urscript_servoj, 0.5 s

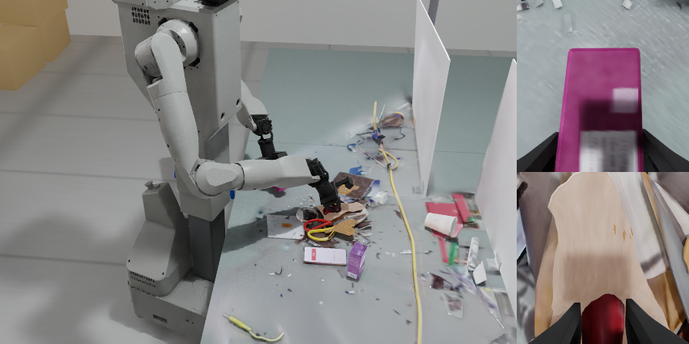R joints -32 -22 69 81 -70 -38 -37, 560 57 35, 45 23 -86, 44 -90 0, 31. L joints -29 33 -28 -122 25 52 -15, 270 116 61, 40 -22 -89, -49 -87 0, 57. Torso joints -204. Base. Head 0 57. Camera 985 -1530 1310, -36 74 -56, 90 43 0
servoj([-0.5548, -0.3857, 1.2094, 1.4179, -1.2296, -0.6666, -0.6399]) # right
rq_move(168) # right
servoj([-0.5091, 0.5827, -0.4819, -2.1314, 0.4371, 0.9104, -0.2665]) # left
rq_move(93) # left
set_torso([-0.204])
set_base([0.000, 0.000, 0.0000])
set_head([0.0004, 0.9922])

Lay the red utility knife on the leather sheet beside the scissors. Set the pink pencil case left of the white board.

servoj([-0.5888, -0.3963, 1.2542, 1.4171, -1.2724, -0.6393, -0.6509]) # right
rq_move(208) # right
servoj([-0.4742, 0.6083, -0.5343, -2.0849, 0.4918, 0.8525, -0.3131]) # left
rq_move(128) # left
set_base([0.000, 0.000, -0.0003])
